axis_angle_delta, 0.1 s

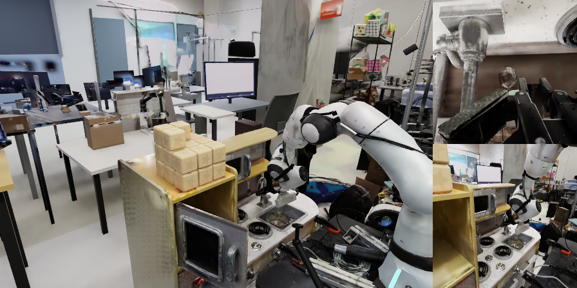R 731 -149 125, 77 -4 -64, 5 100 0, 20. Camera -146 862 863, 73 -60 -33, -63 -78 0

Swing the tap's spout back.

position: 1.2 0.3 0.0; rotation: -0.12 0.09 -0.99 2.6; gripper: 0.0
